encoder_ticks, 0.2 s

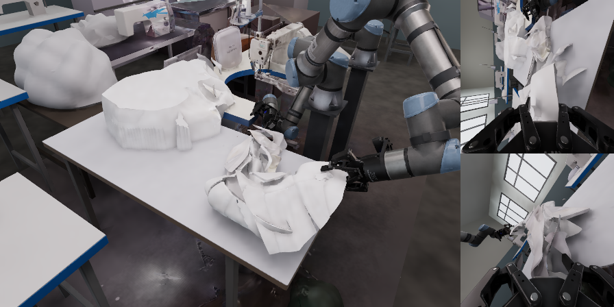R joints -15 -185 -52 55 135 52, 152 512 24, -51 86 -2, 53 29 -80, 88. L joints 49 -129 -82 -105 53 235, -205 866 204, 83 9 -55, -54 -13 -83, 53. Camera -351 1600 810, 44 -66 -61, -83 -56 1
1882,-57,1456,2678,3589,2635,88,2610,578,1118,855,2651,4721,53

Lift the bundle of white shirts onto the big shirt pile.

1886,-63,1467,2673,3586,2637,88,2610,578,1118,855,2651,4721,21
